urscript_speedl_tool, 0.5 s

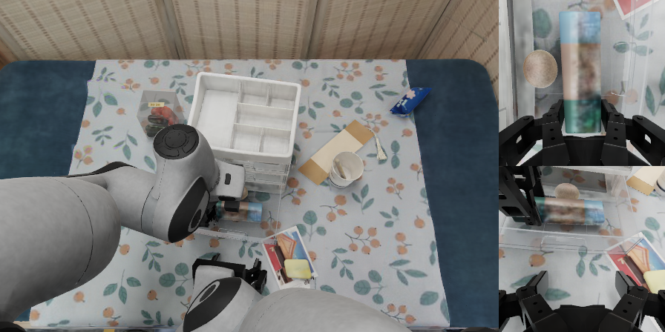R -37 814 117, 19 76 62, 98 -13 -15, 80. L -92 815 239, 8 100 -3, -11 -2 -99, 42. Camera 858, -1 92 39, 100 1 0

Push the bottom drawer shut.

speedl(in_tool([0.000, 0.000, 0.000, 0.00, 0.00, 0.00]), a=5) # right
rq_move(16) # right
speedl(in_tool([0.004, 0.011, -0.052, 0.00, 0.00, 0.00]), a=5) # left
rq_move(249) # left
